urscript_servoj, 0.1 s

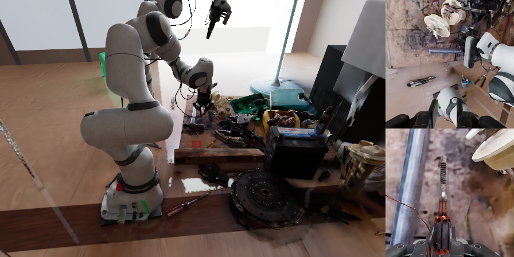R joints -92 -40 148 -107 43 144 -54, 353 236 22, 2 17 -98, 99 -14 0, 23. L joints 5 19 31 -72 -19 52 43, 436 504 425, -40 -45 -80, -8 -85 52, 28. Camera 99 -827 642, 14 81 -56, 98 -17 0
servoj([-1.6077, -0.6938, 2.5796, -1.8753, 0.7432, 2.5150, -0.9355]) # right
rq_move(191) # right
servoj([0.0940, 0.3243, 0.5488, -1.2601, -0.3342, 0.9110, 0.7460]) # left
rq_move(177) # left

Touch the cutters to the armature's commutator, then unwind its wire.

servoj([-1.6066, -0.7048, 2.5764, -1.8650, 0.7448, 2.5127, -0.9334]) # right
rq_move(255) # right
servoj([0.0898, 0.3146, 0.5483, -1.2734, -0.3350, 0.9173, 0.7432]) # left
rq_move(176) # left
